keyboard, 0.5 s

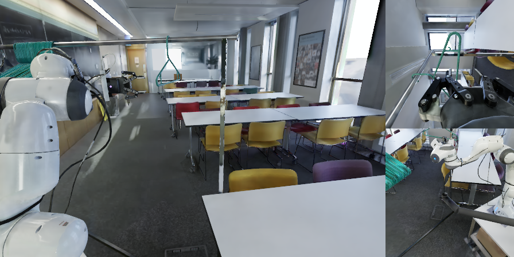R -238 88 1021, 100 -1 8, 1 100 0, 60. Camera 734, -1 29 96, 100 2 0

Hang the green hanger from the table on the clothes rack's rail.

esc
